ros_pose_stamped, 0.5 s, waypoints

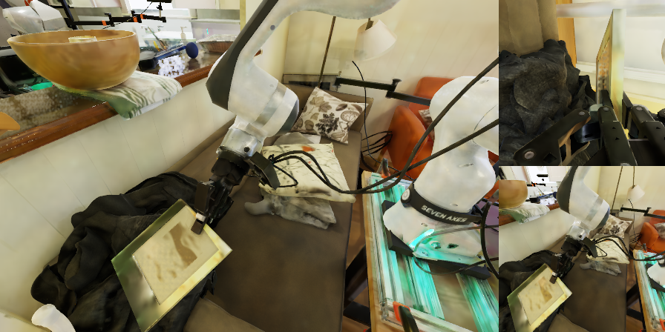R 487 293 442, 11 84 -54, 9 53 84, 12. Camera 310 481 802, 28 -73 -63, -93 -37 2
pose: {position: {x: 0.4867, y: 0.2928, z: 0.4422}, orientation: {x: 0.068, y: 0.874, z: 0.481, w: 0.026}}
gripper: {position: 0.0122}

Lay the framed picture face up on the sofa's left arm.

pose: {position: {x: 0.3267, y: 0.3289, z: 0.3289}, orientation: {x: -0.024, y: 0.785, z: 0.619, w: -0.018}}
gripper: {position: 0.0000}
